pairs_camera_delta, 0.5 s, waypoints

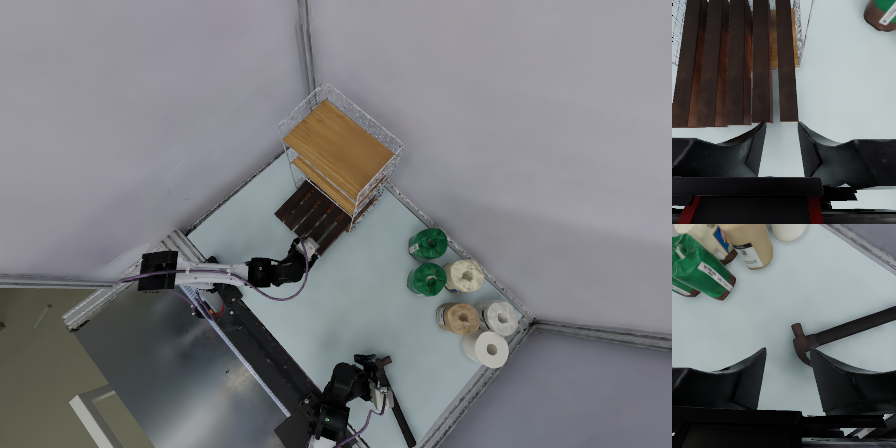R 123 455 918, 83 -7 56, 10 99 -3, 66. L -87 93 1028, 59 -48 65, 72 68 -15, 46. Camera 1124, 0 -24 -97

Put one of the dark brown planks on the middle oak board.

R: position x=+6 y=+17 z=+2 rotation rx=+9.3 ry=-19.4 rz=+30.9 grip=-1 | L: position x=+18 y=-2 z=+17 rotation rx=-2.1 ry=-2.2 rz=-2.0 grip=+1
